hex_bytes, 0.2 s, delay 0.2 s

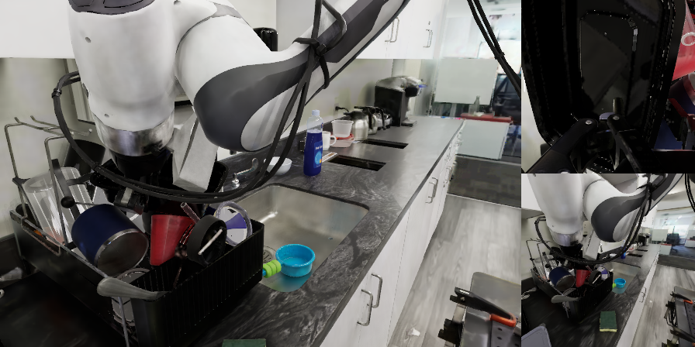R -189 211 490, -22 77 59, -16 57 -80, 44. Camera 455, 0 34 94, 100 0 0

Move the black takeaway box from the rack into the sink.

8008008008027FE7F87F2
